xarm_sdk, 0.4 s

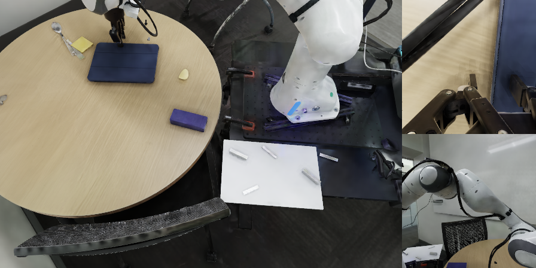R 644 -283 23, 2 7 -100, -3 100 6, 45. Camera 268 542 848, 3 -45 -89, -100 -7 0
arm.set_servo_cartesian([643.8, -283.4, 22.8, 176.3, 1.3, -178.1])
arm.set_gripper_position(437)

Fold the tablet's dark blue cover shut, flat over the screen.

arm.set_servo_cartesian([621.9, -288.6, 16.4, 179.9, -0.4, -178.5])
arm.set_gripper_position(438)
